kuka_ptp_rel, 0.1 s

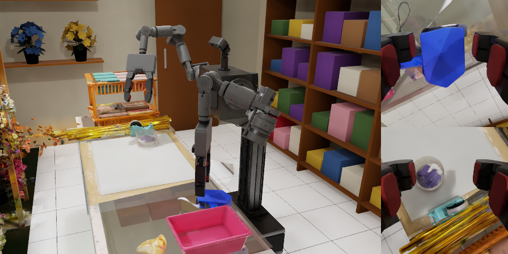R joints -96 -51 -80 93 -15 70 -55, 520 -274 266, 25 44 -86, 86 -50 0, 106. L joints -29 27 2 -104 -108 109 -13, 414 533 84, 1 1 -100, -55 -83 -1, 106. Torso joints 572. Base. Head 0 50. Camera 909 1748 832, -32 -88 -34, -94 34 0

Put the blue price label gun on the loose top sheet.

L: PTP_REL {A1 0.02, A2 -0.07, A3 0.00, A4 -0.03, A5 0.09, A6 0.00, A7 -0.40}
L: GRIP(105.9)
